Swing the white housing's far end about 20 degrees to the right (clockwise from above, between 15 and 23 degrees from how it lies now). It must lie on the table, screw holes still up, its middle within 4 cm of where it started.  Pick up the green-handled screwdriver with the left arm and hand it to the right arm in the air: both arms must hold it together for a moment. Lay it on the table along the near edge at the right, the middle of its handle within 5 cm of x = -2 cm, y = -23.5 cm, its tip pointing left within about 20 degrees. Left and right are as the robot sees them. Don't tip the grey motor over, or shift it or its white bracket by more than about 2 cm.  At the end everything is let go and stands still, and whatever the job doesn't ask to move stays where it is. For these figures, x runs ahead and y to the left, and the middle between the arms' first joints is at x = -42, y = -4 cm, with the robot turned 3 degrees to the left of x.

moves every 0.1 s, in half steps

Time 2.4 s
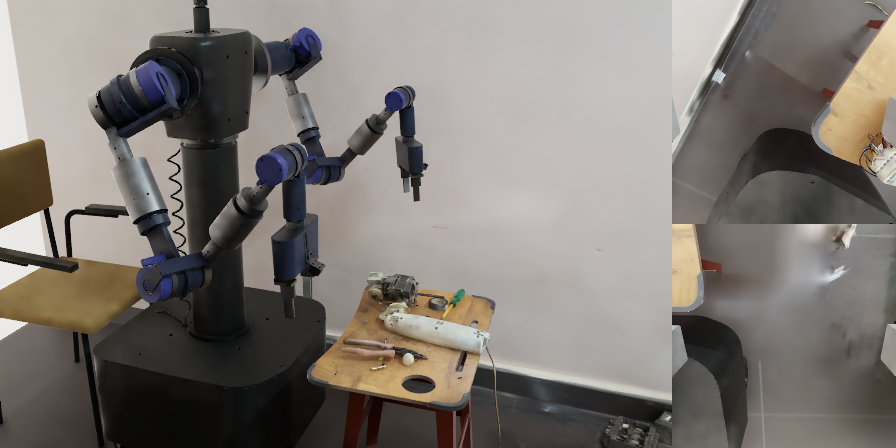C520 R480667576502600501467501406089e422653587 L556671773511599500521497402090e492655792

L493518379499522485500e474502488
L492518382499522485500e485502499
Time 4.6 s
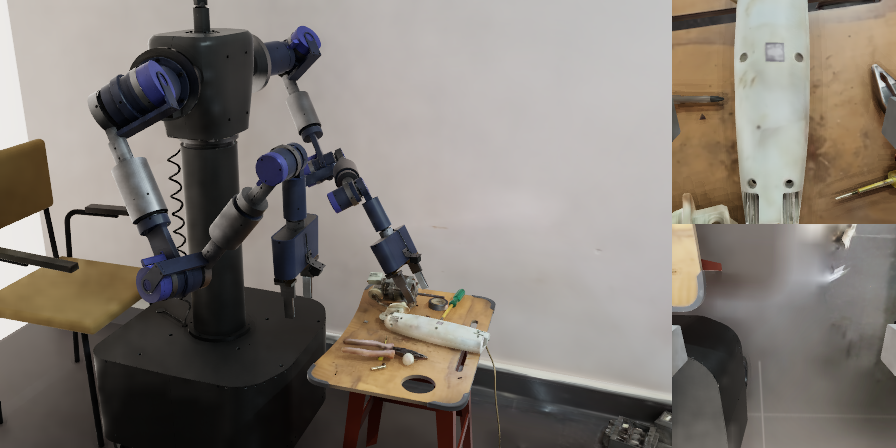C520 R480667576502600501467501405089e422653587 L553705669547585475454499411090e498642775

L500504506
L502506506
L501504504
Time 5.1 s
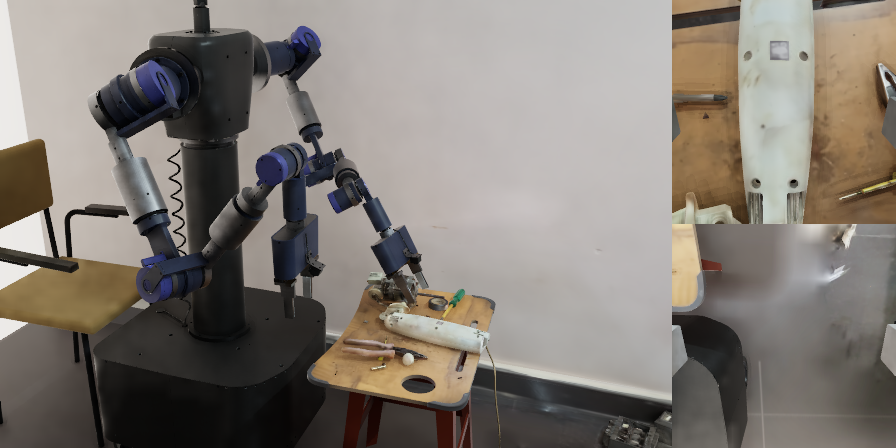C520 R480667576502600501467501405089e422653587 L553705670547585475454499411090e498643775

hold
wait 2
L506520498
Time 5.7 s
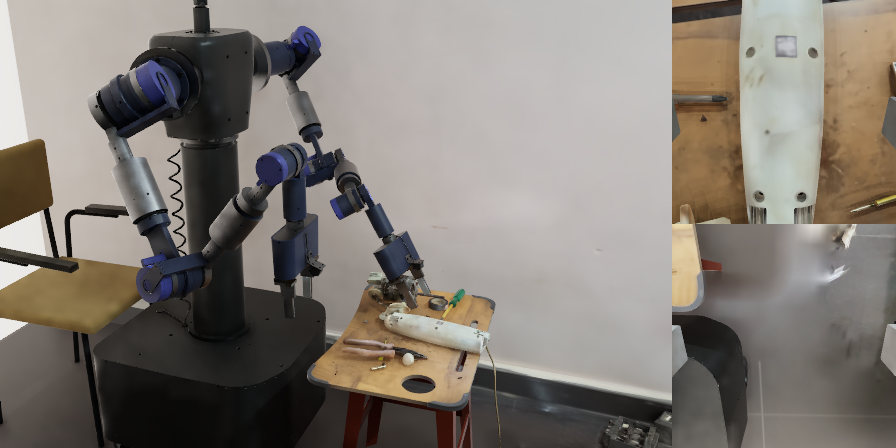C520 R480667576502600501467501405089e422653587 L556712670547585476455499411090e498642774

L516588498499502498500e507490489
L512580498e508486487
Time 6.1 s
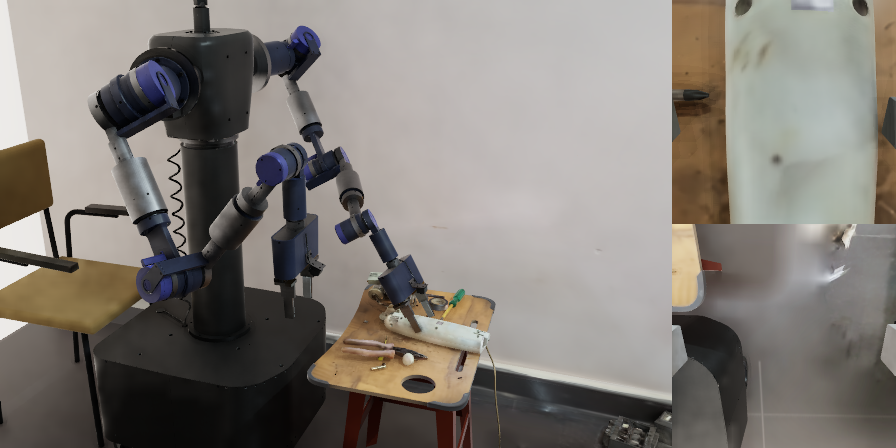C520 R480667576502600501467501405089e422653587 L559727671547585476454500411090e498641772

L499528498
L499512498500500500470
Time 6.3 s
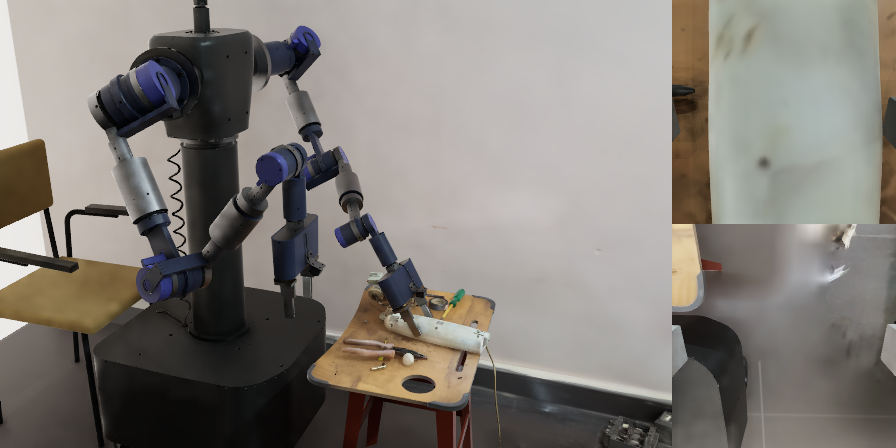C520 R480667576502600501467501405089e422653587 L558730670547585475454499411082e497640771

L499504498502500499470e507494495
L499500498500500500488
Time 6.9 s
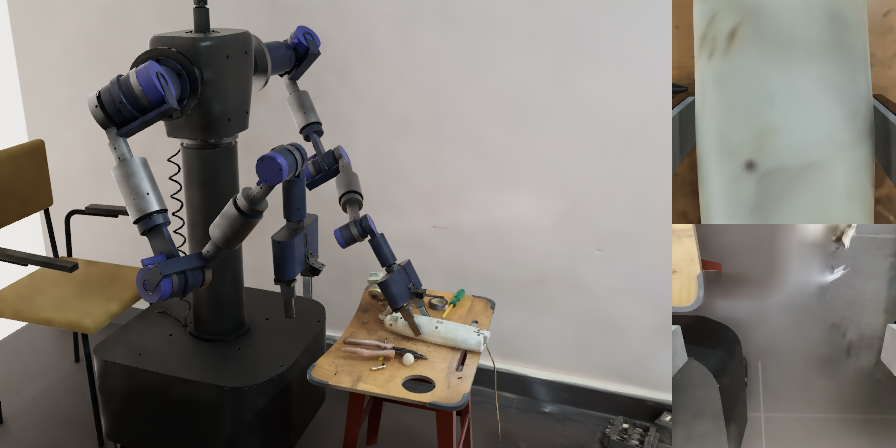C520 R480667576502600501467501405089e422653587 L558730670547585475454500411070e498639770

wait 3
L501498497
L502496493
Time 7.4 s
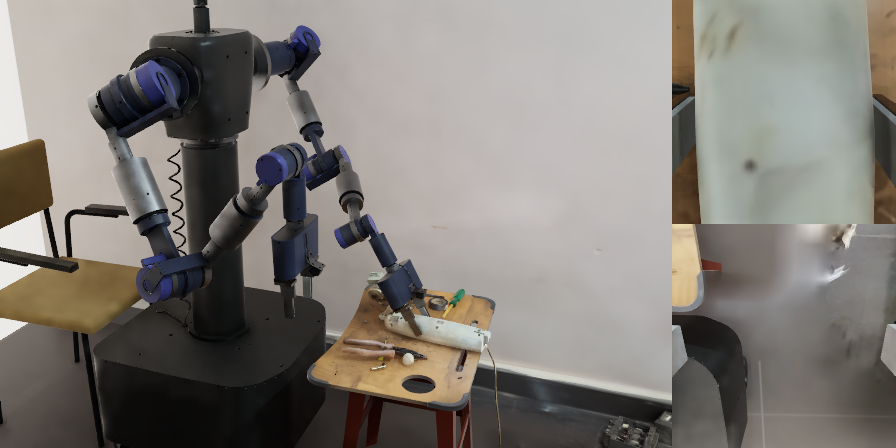C520 R480667576502600501467501405089e422653587 L558730670547585476454500411070e498639770

L507492489500512500490
L508490487500524500490
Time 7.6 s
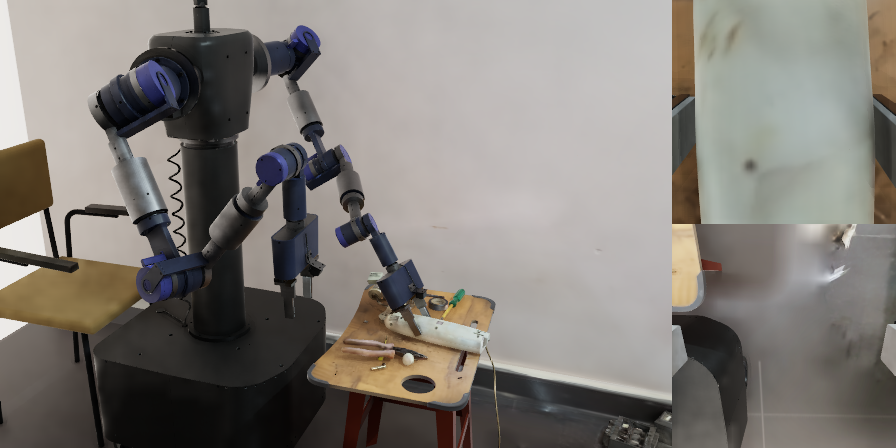C520 R480667576502600501467501405089e422653587 L558730668546585474451500413070e499639770

L511492490500526500490e537496525
L514494491500524500490e540492522
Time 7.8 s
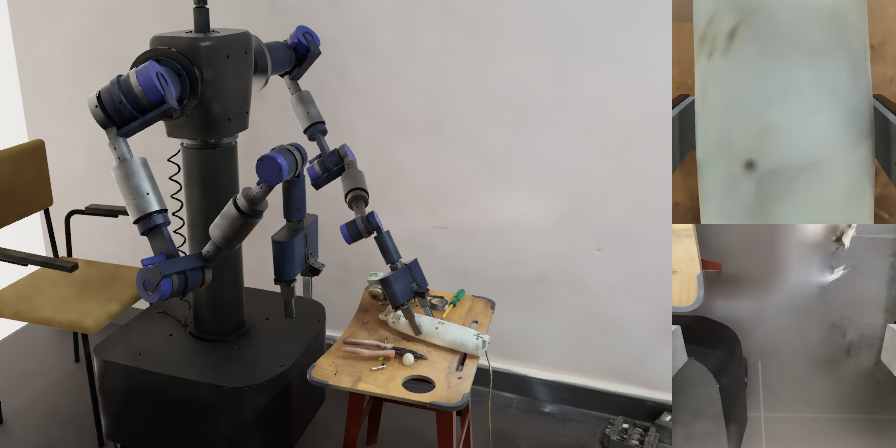C520 R480667576502600501467501405089e422653587 L559729667542585468441500420070e503639773

L518496491500524500490
L519502493500524500490
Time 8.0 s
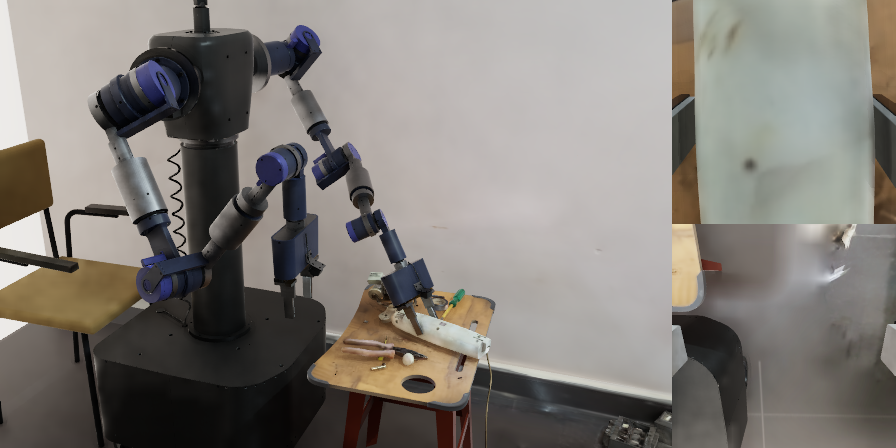C520 R480667576502600501467501405089e422653587 L561729666539585465433500426069e506638775

L512508498500520500490
L506510500498514501490
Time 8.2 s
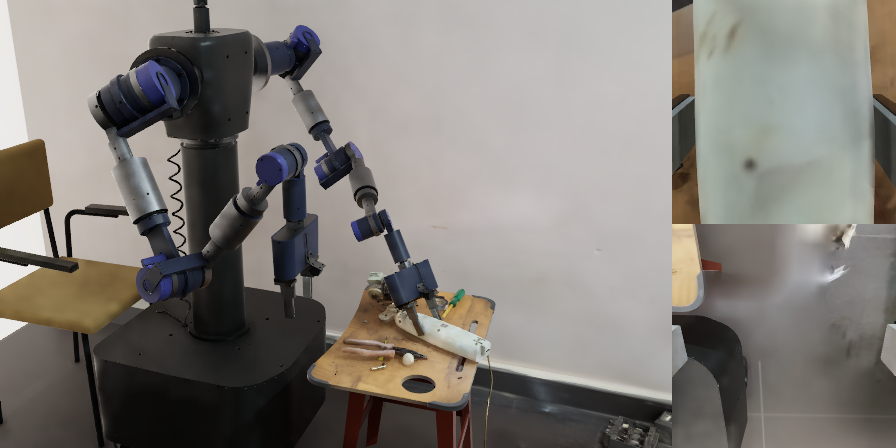C520 R480667576502600501467501405089e422653587 L562729665537585462428500430069e508638776

L504508501498508501490
L503506501
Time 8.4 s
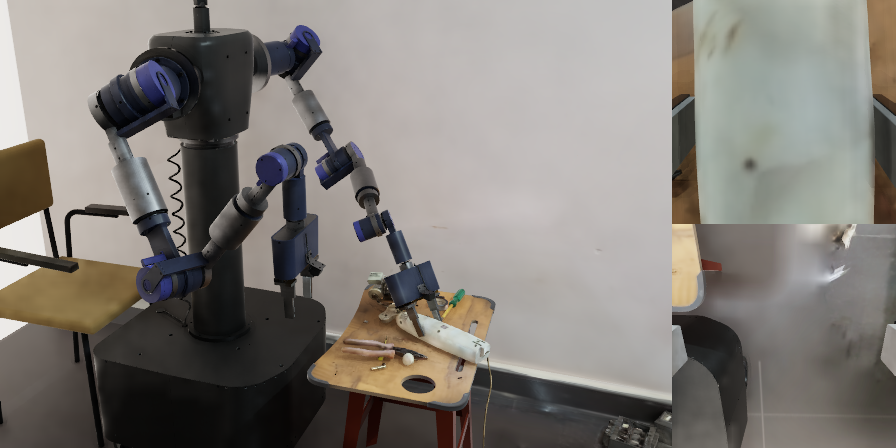C520 R480667576502600501467501405089e422653587 L562730666536585460427499432069e508638777

L500502500500500500522
L500500500500500500522
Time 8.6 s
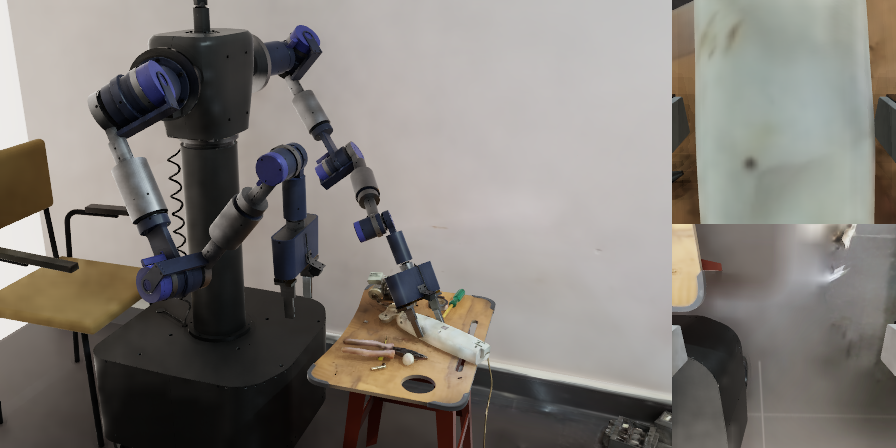C520 R480667576502600501467501405089e422653587 L562730666536585460427499432086e508638777

L500500500500500500509
hold
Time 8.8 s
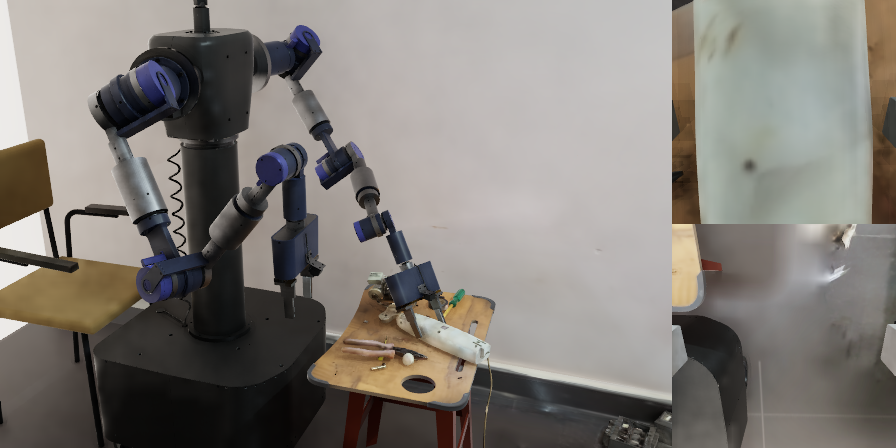C520 R480667576502600501467501405089e422653587 L562730666536585460427499432091e508638777

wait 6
L498482501
L496464501
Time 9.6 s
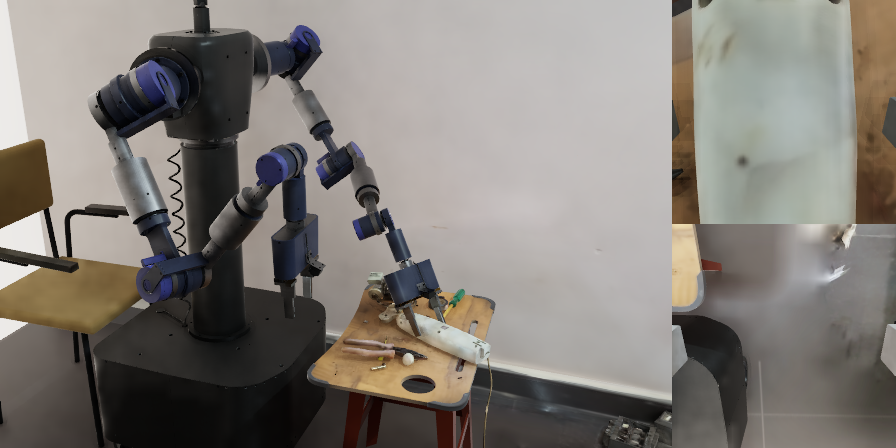C520 R480667576502600501467501405089e422653587 L562728665536585460426499433091e509638778

L497440503
L495420504
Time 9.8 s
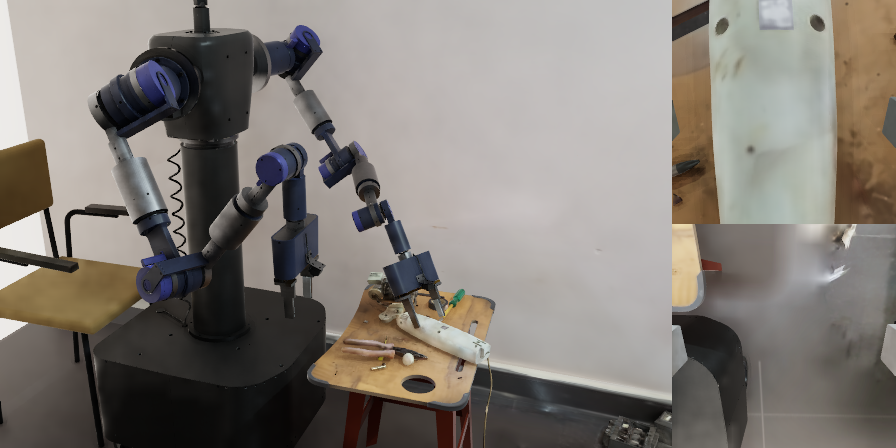C520 R480667576502600501467501405089e422653587 L561720665536585460426499433091e511638780

L505426515498478507500
L513438525496456514500
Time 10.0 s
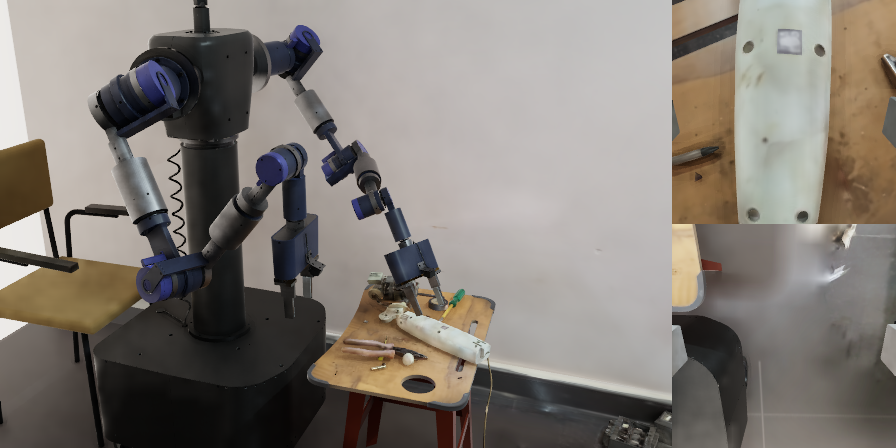C520 R480667576502600501467501405089e422653587 L562713668537586464435496424091e513638781

L522448543498444518500
L529454558497440520500
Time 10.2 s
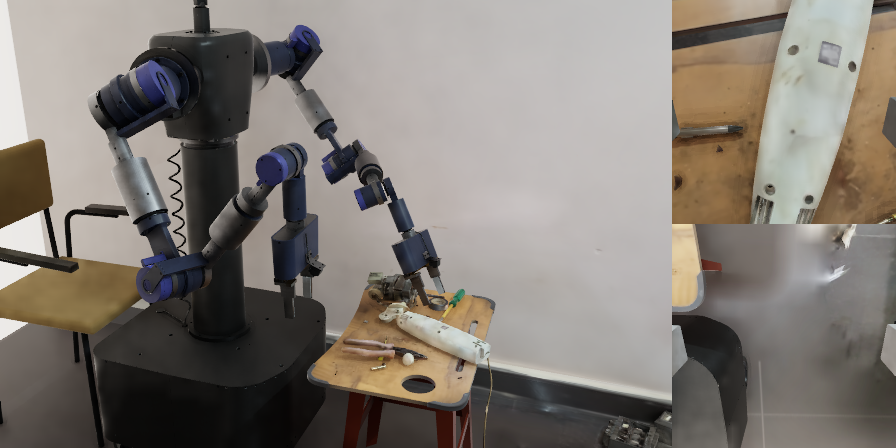C520 R480667576502600501467501405089e422653587 L565708673538588471454491412091e514637781

L535466568495438521487
L539476573495438521487
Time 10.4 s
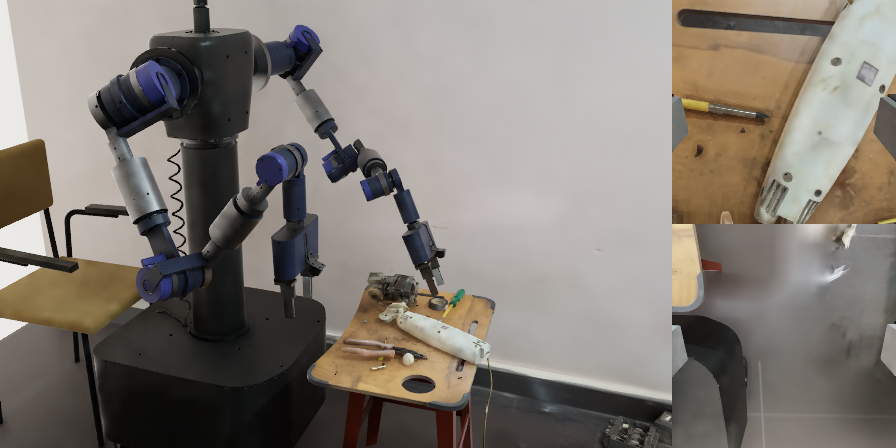C520 R480667576502600501467501405089e422653587 L567705678537590476471487405083e514637781

L538486576495438523485
L538490576495438523488
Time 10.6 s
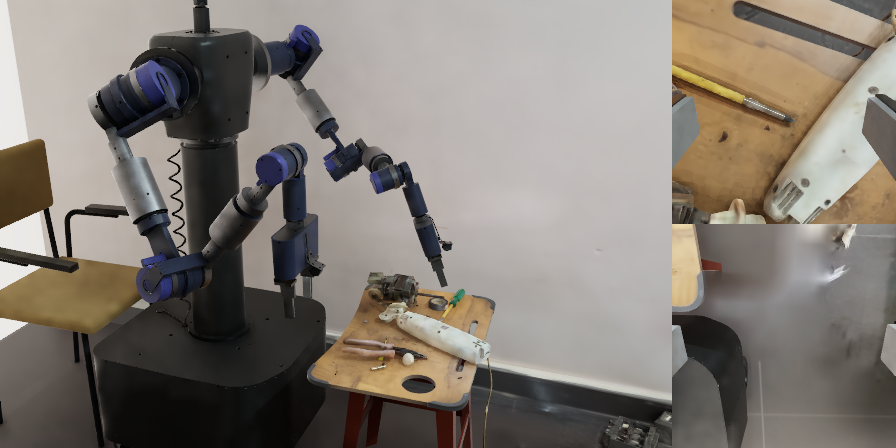C520 R480667576502600501467501405089e422653587 L572703688533593484501483401071e516636782

L538496576497438520485
L539502575497438520488
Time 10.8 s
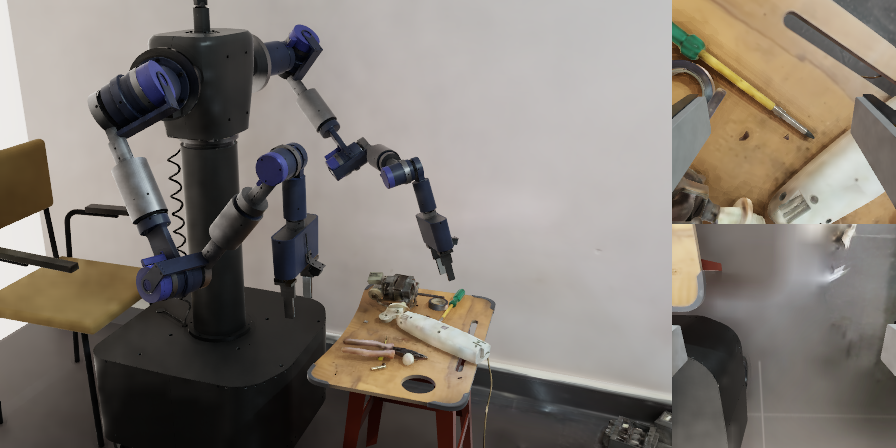C520 R480667576502600501467501405089e422653587 L576703697528595490526483405061e517636783

L538510576495438523485
L538514576495438523488
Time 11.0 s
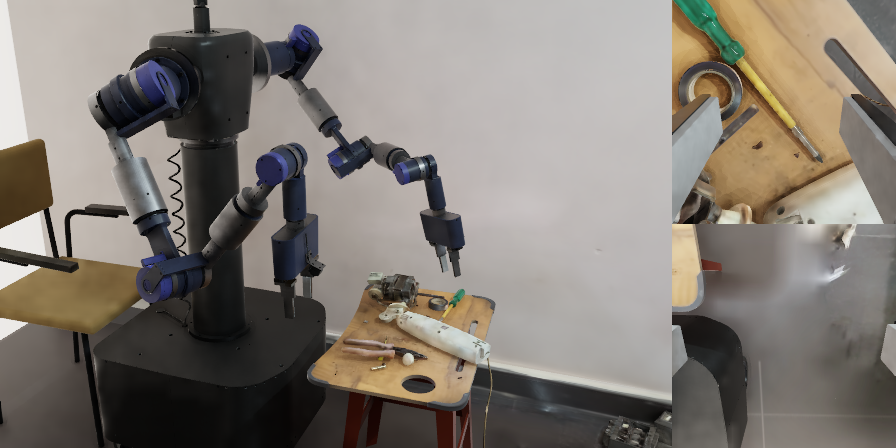C520 R480667576502600501467501405089e422653587 L579704703523597494543484411052e519635783

L536524570495438521491
L534534566495436521493
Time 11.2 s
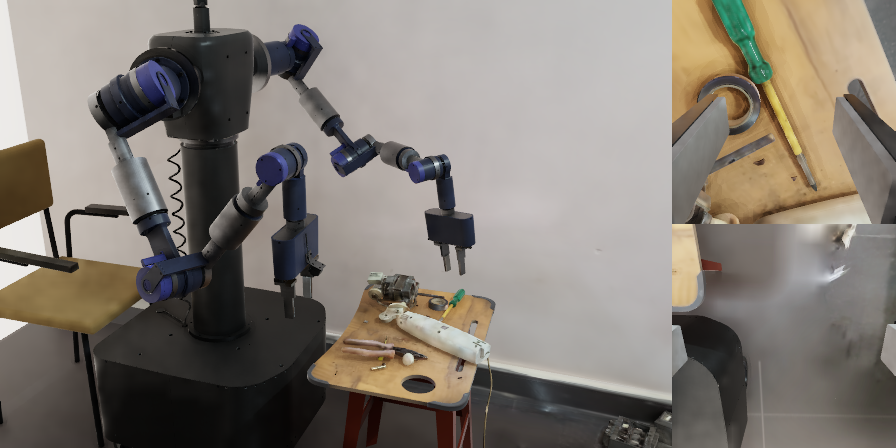C520 R480667576502600501467501405089e422653587 L584708712514599497569488429045e521634784

L524544551497446520500
L518546534497454516500
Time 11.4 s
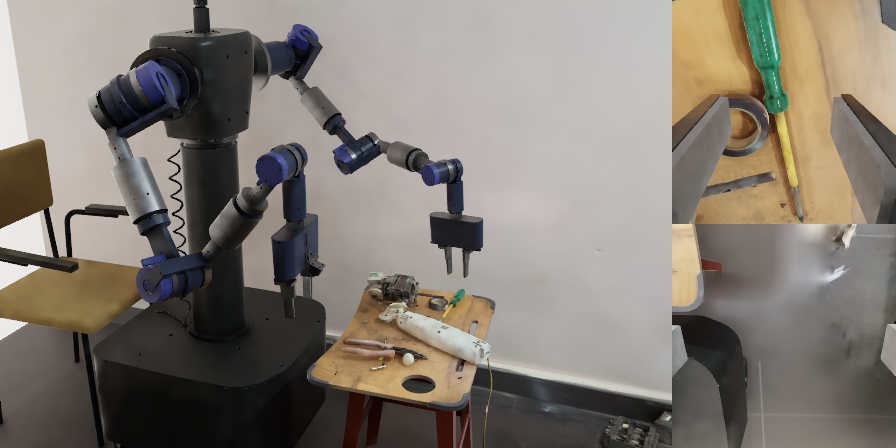C520 R480667576502600501467501405089e422653587 L587713718508600499582493444044e523632784

L510536518498466511500
L502526506498478507500
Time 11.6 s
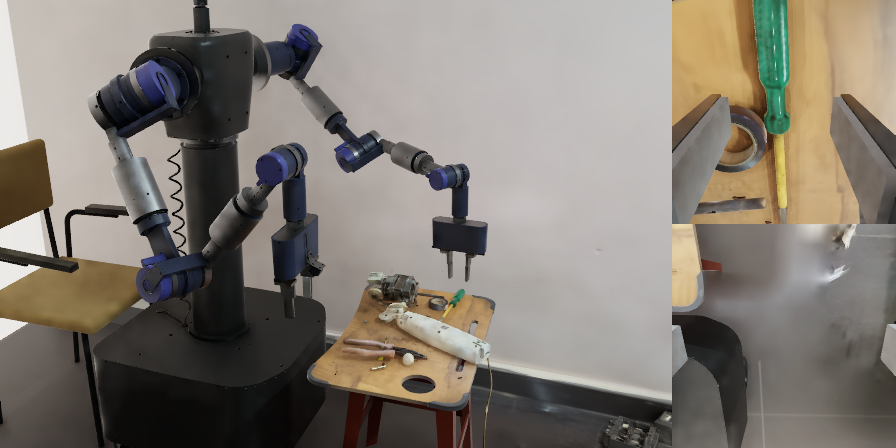C520 R480667576502600501467501405089e422653587 L588717720504600499588496454044e524630783

L500512500499490503500
hold
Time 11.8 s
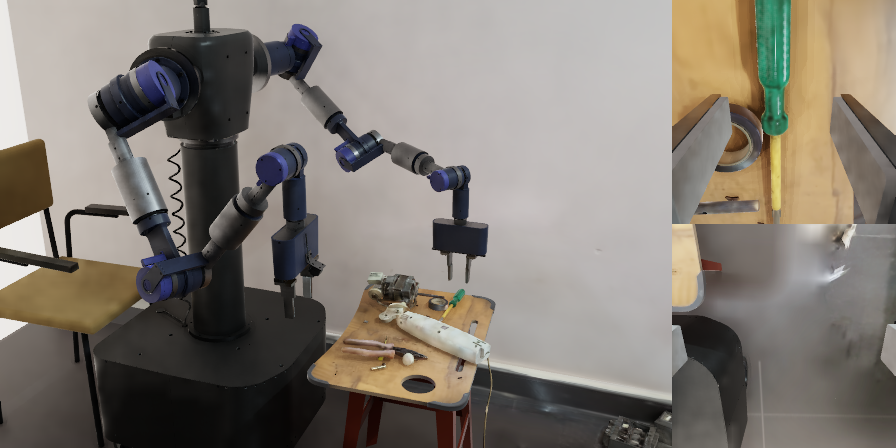C520 R480667576502600501467501405089e422653587 L588717720504600498590496456044e524630783

hold
hold
L497518499
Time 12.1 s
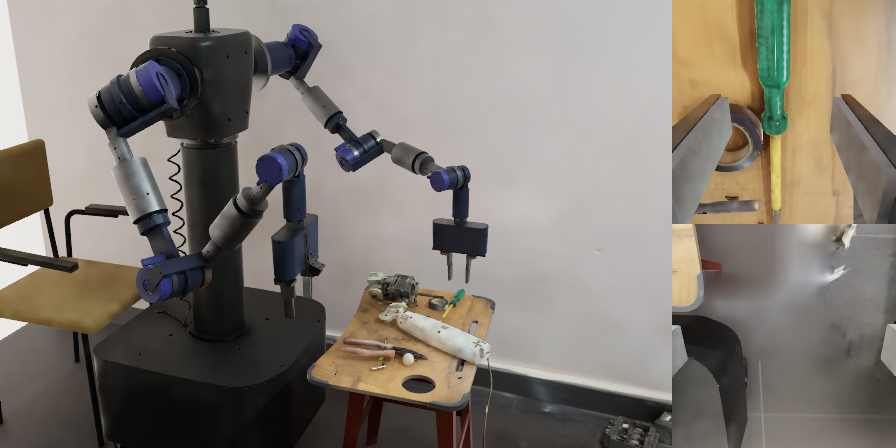C520 R480667576502600501467501405089e422653587 L588718720504600498590496456044e524630782

L495536498501500502500
L495554498501500504493
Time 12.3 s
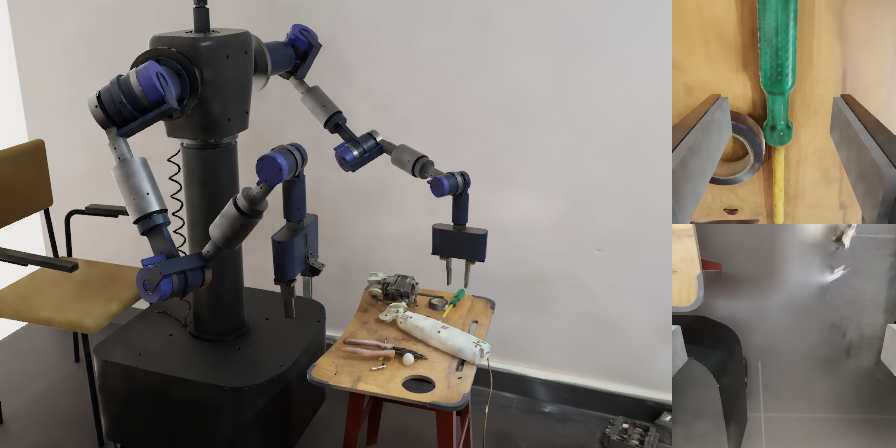C520 R480667576502600501467501405089e422653587 L587723720503600499590497456042e524629781

L495564498499500503493
L497554497
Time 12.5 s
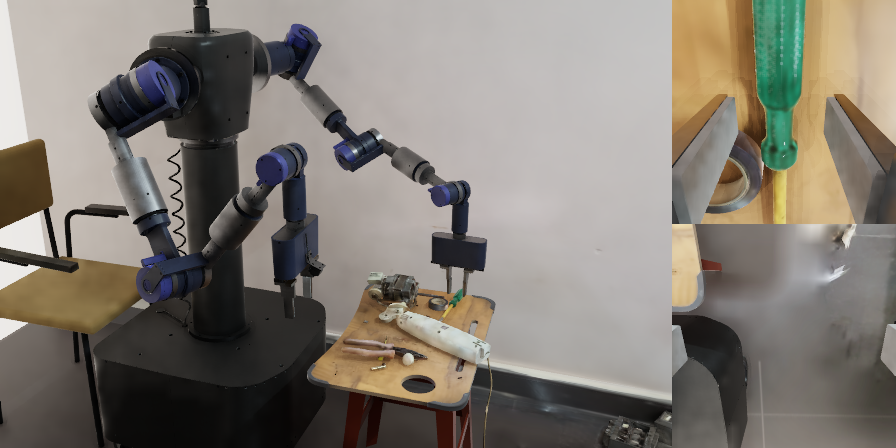C520 R480667576502600501467501405089e422653587 L587730719502600498590497456038e523627778

L499542498e500468460
L501524496e502468465
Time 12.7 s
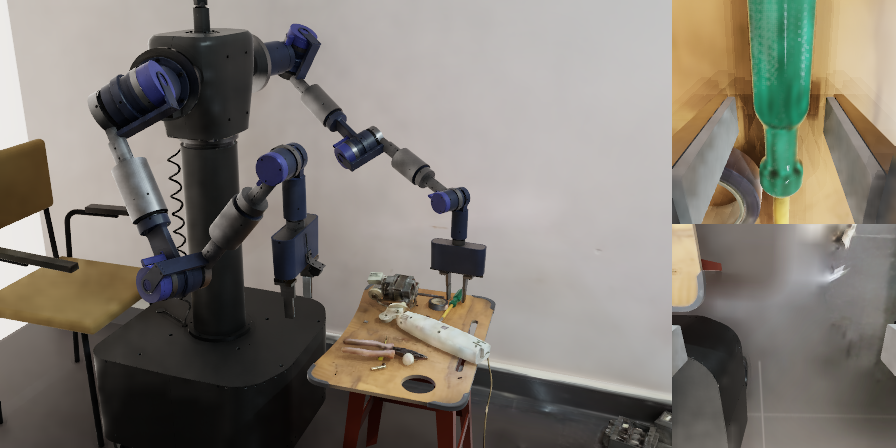C520 R480667576502600501467501405089e422653587 L587734719502600498590498457038e524625775

L499512498e501474472
L500506500501500502473e500484481
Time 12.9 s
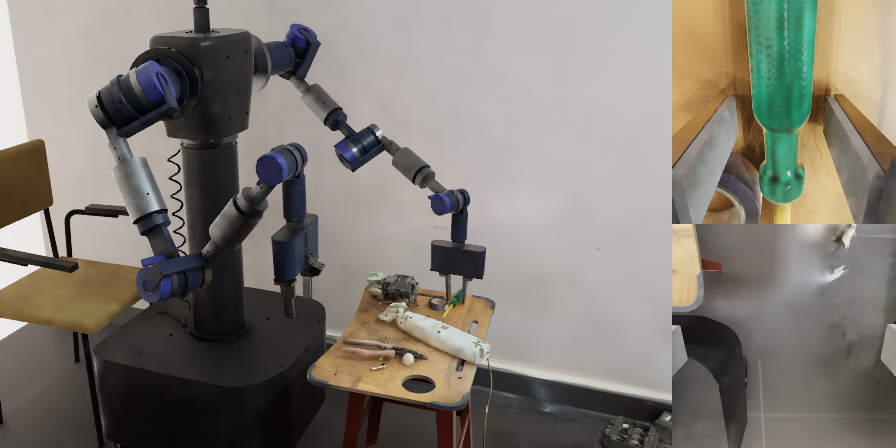C520 R480667576502600501467501405089e422653587 L586734719501600499590498456031e524623773

L500502500501500502473e498490482
L502498495499500498488
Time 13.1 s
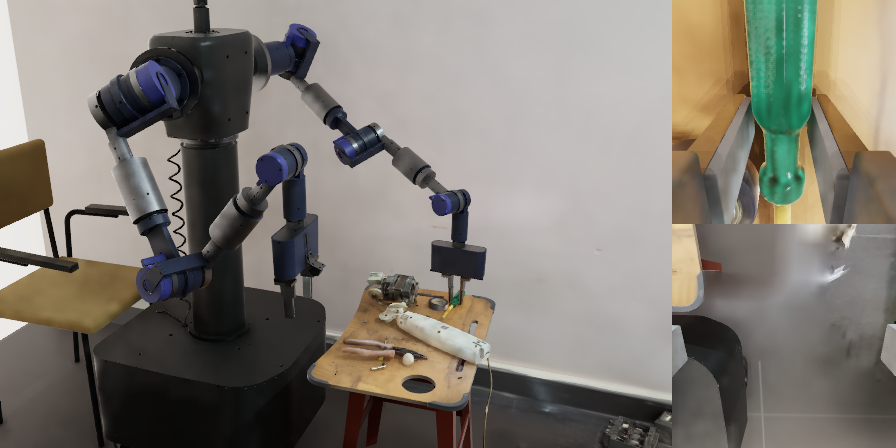C520 R480667576502600501467501405089e422653587 L587734718501600498590498456023e524622771

L500500500500500500488
L498502501500500500488e501496497
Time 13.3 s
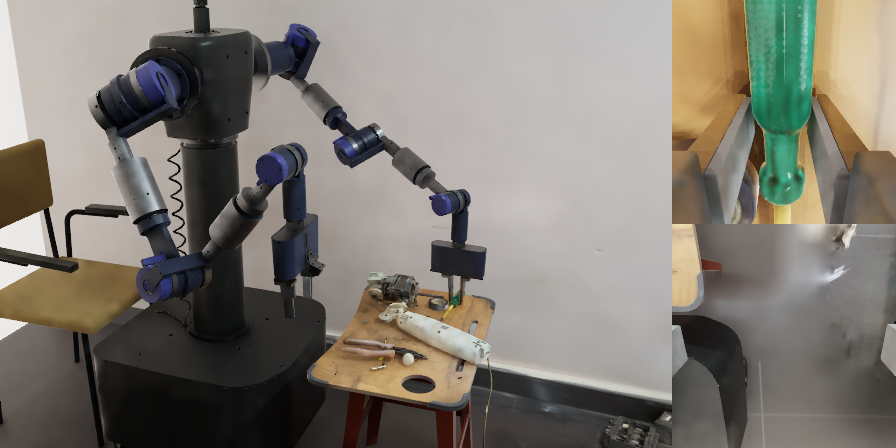C520 R480667576502600501467501405089e422653587 L586734718501600498590498456023e523622772

hold
hold
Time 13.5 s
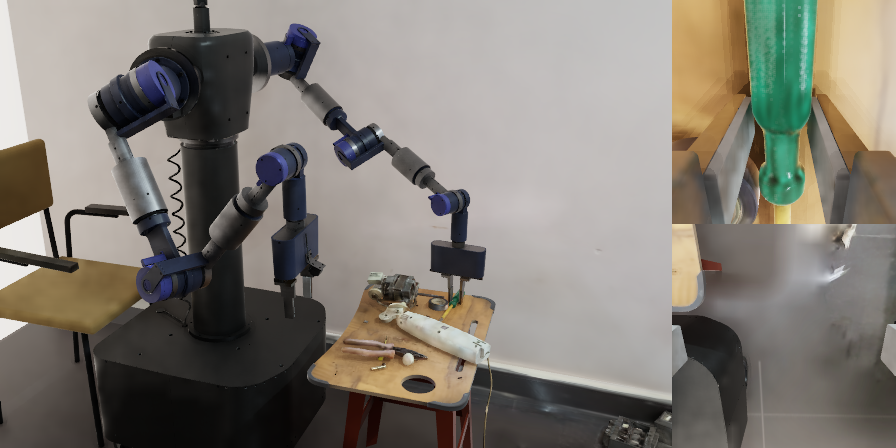C520 R480667576502600501467501405089e422653587 L586734718501600498590498456023e523623772

hold
hold
